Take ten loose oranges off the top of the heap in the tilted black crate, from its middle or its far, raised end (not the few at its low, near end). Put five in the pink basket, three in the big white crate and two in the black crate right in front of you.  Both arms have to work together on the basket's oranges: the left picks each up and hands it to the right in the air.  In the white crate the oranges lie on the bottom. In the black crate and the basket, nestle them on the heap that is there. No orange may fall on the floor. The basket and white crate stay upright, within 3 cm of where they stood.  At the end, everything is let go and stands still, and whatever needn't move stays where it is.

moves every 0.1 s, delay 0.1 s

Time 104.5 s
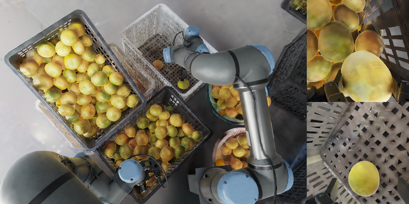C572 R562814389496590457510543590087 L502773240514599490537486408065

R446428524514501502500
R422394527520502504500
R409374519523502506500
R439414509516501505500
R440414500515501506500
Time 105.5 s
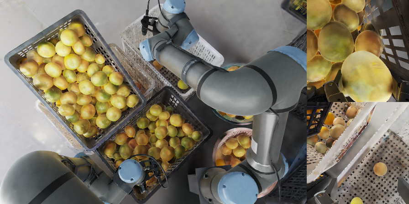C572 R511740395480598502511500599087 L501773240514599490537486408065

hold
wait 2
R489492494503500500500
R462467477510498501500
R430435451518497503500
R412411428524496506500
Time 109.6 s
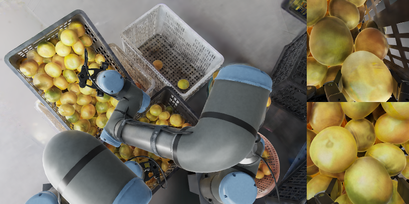C572 R450736349469586540515462591072 L501782239514599490537485408069

R500501500500500500460 L501500501501500499513
R500502500499500500460
R500502500499500500460
R500501500500500499460
R500501499500500499460
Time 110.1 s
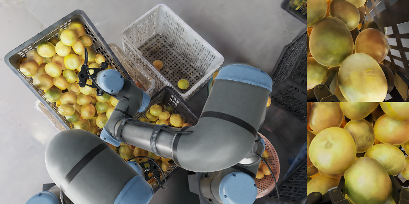C572 R450736349469586540515463592063 L501782239514599490537486408081

R502496497 L500493502
R504491495 L500488503
R506487493 L499483503500500500507
R505485493 L499484502500500500507
R504484493 L499483502500500500507
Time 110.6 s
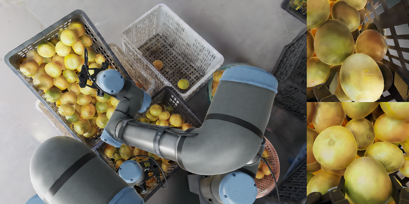C572 R452732347470587540515463592063 L502776240514599490537486408088

R504483493 L498484502
R505483493 L498484502
R505483493 L499484502
R503489496 L499490501
R501494498 L500495501
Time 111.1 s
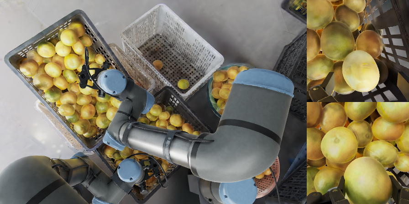C572 R454726344470587540515463592063 L501770241514599490537486408088

hold
hold
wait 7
R501471518502500503490
R511406557507501509490
R511411554506501509490
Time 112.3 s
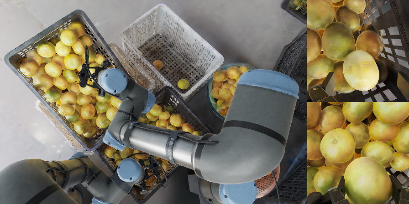C572 R456709355465583544518460590063 L501770241514599490537486408088

R528378566509501510490
R531400549508500507490
R528411543508500507490
R509476511502500502490
hold
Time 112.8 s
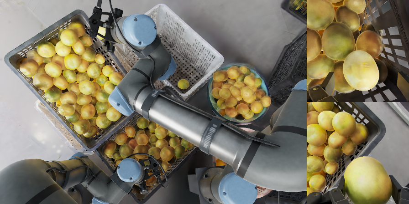C572 R465677371458575551522454586063 L501770241514599490537486408088

hold
hold
hold
R501506505499500499490
R505521517497501496490
R513545534494502492490
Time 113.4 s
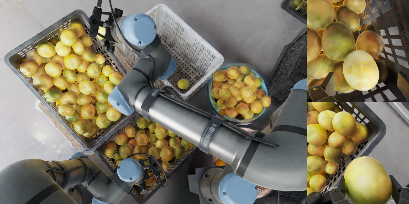C572 R466681374460577550521455587063 L501770241514599490537486408088

R523570551491504488490
R536593563487505486490
R551612570484506485490
R567629570480506485490
R548588544487504490490
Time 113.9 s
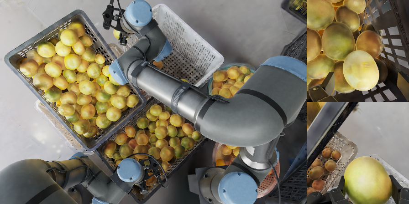C572 R483721400480591535520469593063 L501770241514599490537486408088

R557594539485505491490
R571608535482506491490
R566598532484506492490
R569597520484505494490
R577602512482506495490
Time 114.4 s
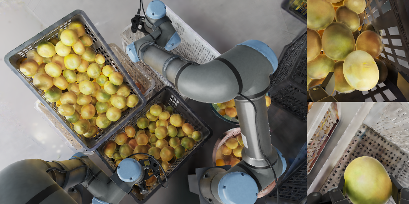C572 R513767415495599511526491596063 L501770241514599490537486408088

R571591510484505496490
R566583499485505497490
R565581492486505499490
R582601488482507498490
R562577484486506499490
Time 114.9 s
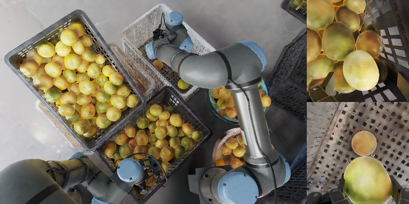C572 R543805414498599488534512593063 L501770241514599490537486408088

R538547488491504500490
R518521493496502500490
R505506498
hold
hold
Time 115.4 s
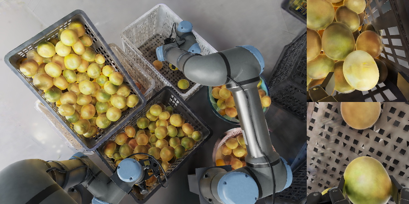C572 R553817411498598480537519591063 L501770241514599490537486408088

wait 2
L501494515501496500500
L499477552504488499500
L490451599509476498500
L470426629513468498500
L473445588510477499500
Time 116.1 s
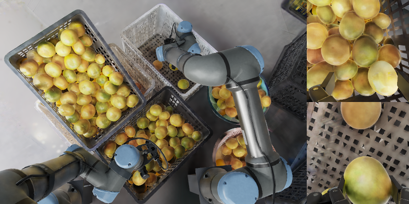C572 R553817411498598480537519591063 L498756269517599503558492419088

L460440579509478500500
L454442564508479501500
L449437567509478501500
L473470528504489501500
L493492508
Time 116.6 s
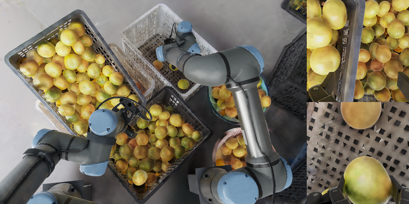C572 R553817411498598480537519591063 L480732297513597519579502439088

L500500501
hold
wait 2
L488496516501496502500
L456483553504484507500
L409466597507469513500
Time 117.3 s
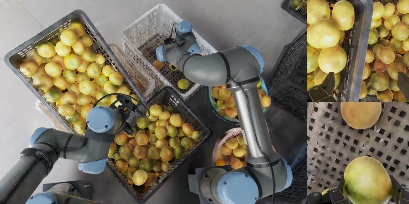C572 R553817411498598480537519591063 L471728308505597523586508449088

L425472576505475510500
L400465578506470513500
L378458573506467515500
L389462565506470513500
L405469541504476510500
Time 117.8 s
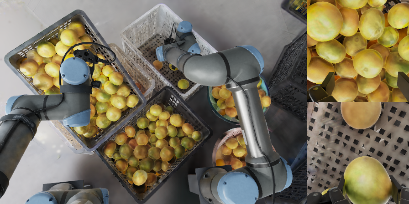C572 R553817411498598480537519591063 L425712341474593527595529493088

L435479523503483507500
L444480520502486506500
L485496503500496502500
hold
hold
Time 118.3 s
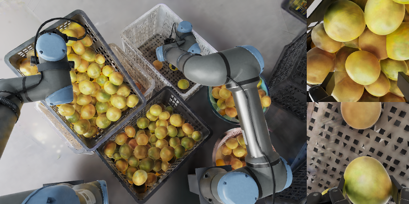C572 R553817411498598480537519591063 L410707347465590525594535507088

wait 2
R500503500 L499504501
R499506500 L497508502
R499509500 L495512503
R499509500 L494513502
R499509500 L494513502
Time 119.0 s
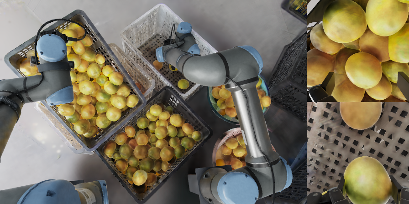C572 R553820411498598480537519591063 L408711348465590525593535507088

R499508501 L495513502
R499510501 L495513503
R500511501 L495512503
R500510500 L495510502
R500508500 L496508501
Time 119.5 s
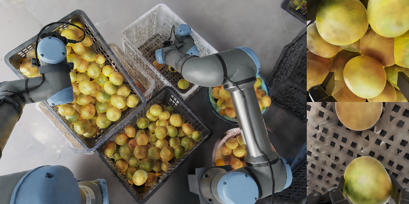C572 R553824411498598480537519591063 L407715349465590525593535507088

R500505500 L498505500
R500503500 L499504500
R500501501500500500517 L499502500499500500460
R500501501500500500517 L499503500499500500460
R500501500500500500517 L499501500500500500460
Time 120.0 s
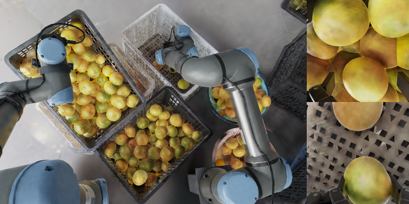C572 R552826411498598480537519591066 L406717349465590525594535507072

R500501499500500500515 L499501500500500500460
L500501499500500500460
L500501499500500500460
L500501499500500500460
hold
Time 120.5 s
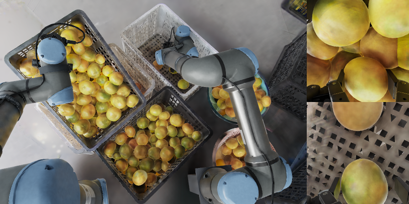C572 R553826411498598480537519591081 L406717350464590525593535507058

R500494502 L502495498
R501488503 L504490496
R501483504500500500506 L506485495
R501481505500500501507 L507483497
R502482503500500501506 L506482498
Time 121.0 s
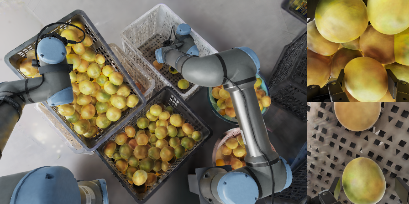C572 R553822412498598480537520591086 L408713348465590524594535507058

R502482503 L506483498
R502482503 L506483497
R501482504 L506483497
R501488503 L504487498
R501493502 L502493500
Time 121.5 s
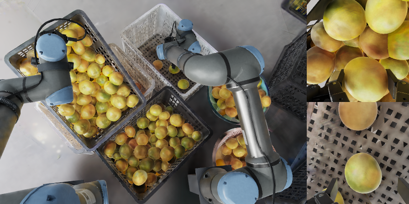C572 R553815413498598480537520591087 L410707346465590524594535507058

R501498501 L500497501
R501498501 L500498501
R501498501 L500498501
R501498501 L500498501
R500498501 L500498501
L500498501
hold
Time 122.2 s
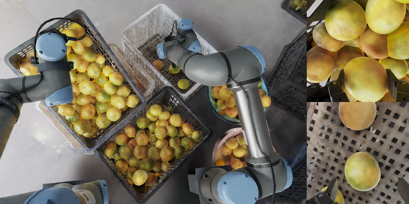C572 R553815413497598480537520591087 L410706346465590525593535507058

hold
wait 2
L526511485497504496490
L587538441488513486490
L582537443488513487490
L617553395480518481490
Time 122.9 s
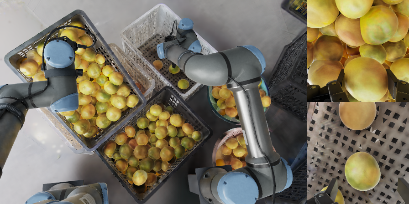C572 R553814413497598480537520591087 L432715332478596519597523493058

L569533431487511488490
L611553362476518480490
L556528420486509489490
L577540367478514486490
L544525406484509491490
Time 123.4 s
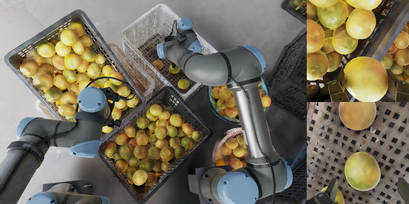C572 R553814413497598480537520591087 L468733283502600492595495469058

L536522417487508493490
L508505479496501498490
L500501498
hold
hold
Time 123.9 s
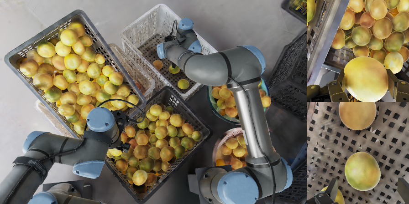C572 R553814413497598480537520591087 L474736270506599484594489466058

hold
L501506499499501500490
L506520498498504501490
L512540495497508502490
L516557488496511503490
L516567480496513503490
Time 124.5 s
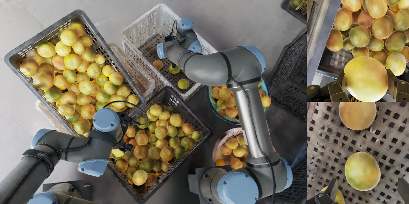C572 R553814413497598480537520591087 L477748269503598481591490460058

L514569473496514504490
L510564468496513504490
L506552469496511504490
L502533477497507502490
L500515489499503501490
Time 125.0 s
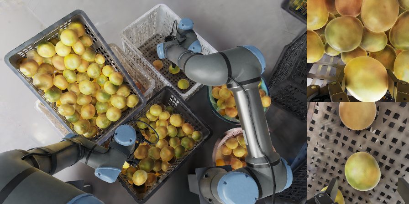C572 R553814413497598480537520591087 L482774257493597476583492445058

L499504497
hold
hold
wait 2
R493491501
R472465504502502500500
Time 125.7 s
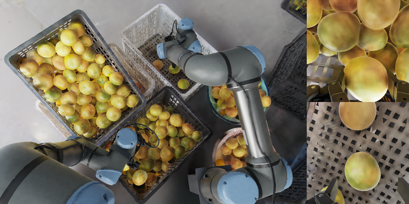C572 R552812414497598480537520591087 L481775256493597476583492444058

R441427505503505501500
R412390500505509503500
R435419497503506502500
R426404487503507503500
R413383472502509504500
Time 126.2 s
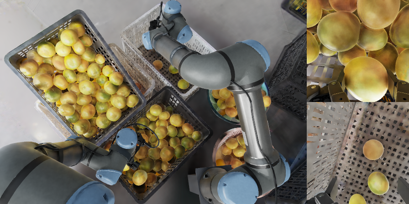C572 R521773412493599486545516588087 L481775256493597476583492444058

R421393474503508504500
R426389460502508505500
R426381443501509506500
R433392447501508505500
R445400442500507505500
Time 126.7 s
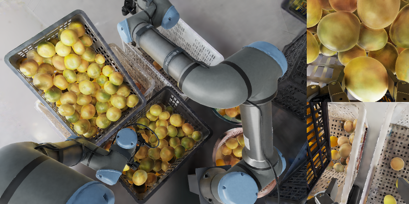C572 R487722393483598491555517582087 L481775256493597476583492444058

R454405434499507505500
R459414440499506505500
R473431447499505504500
R481446454498504503500
R481444452498504504500
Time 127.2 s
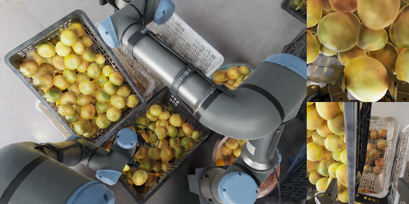C572 R471685367475596491561523576087 L481775256493597476583492444058

R493477478499502502500
R499497494
hold
hold
hold
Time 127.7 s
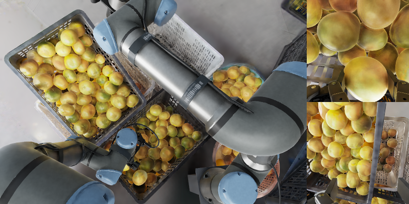C572 R470682363474596490562524575087 L481775256493597476583492444058

R477528489498501498500
R431589458494502495500
R436585460495502495500
R427613437494503493500
R448590444496503494500
R455579449495502494500
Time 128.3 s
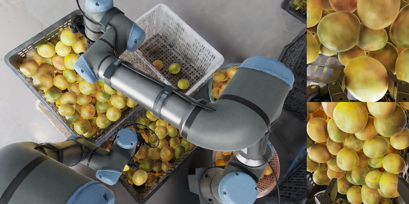C572 R442721342481597484566524571087 L481775256493597476583492444058

R489523485
R500503500
R501502500
R500502500
R500502500
hold
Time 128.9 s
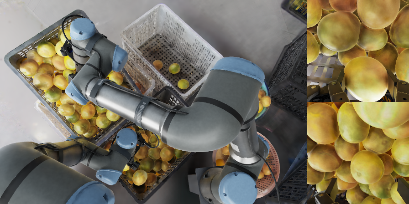C572 R439726339483597482567524570087 L481775256493597476583492444058

hold
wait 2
R499506500 L500503499
R498511500 L499506499
R497515500 L499508498
R497516499 L498508499
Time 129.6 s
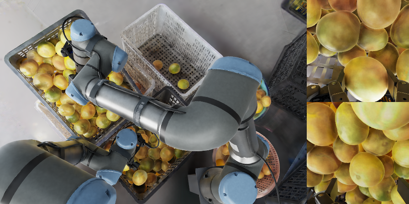C572 R439729339483597482567524570087 L481776256493597476583492444058

R497516498 L498509499
R497517497 L498509500
R498515496 L499510500
R498514496 L500511500
R499511497 L500510500
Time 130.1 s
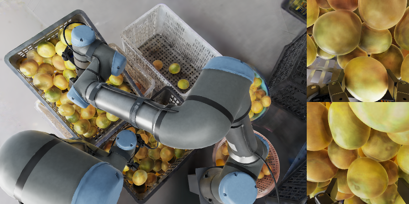C572 R438736338483597482567524570087 L481781255493597476583492444058

R499509498 L500508500
R500506498 L500505501
R499504498 L500503501
R500503499500501500460 L500502501500500500518
R500502499500501500460 L500501501500500500518
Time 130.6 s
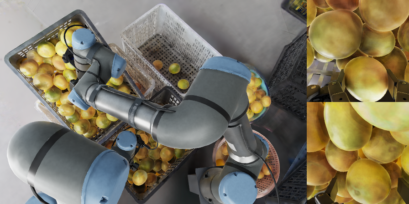C572 R437738338483597482567524570087 L481783255493597476583492444058

R500501499500501500460 L500501501500500500518
R500500499500500500460 L500500501500500500513
R500500499500500500460
R500501499500500500460
R500501499500500500460
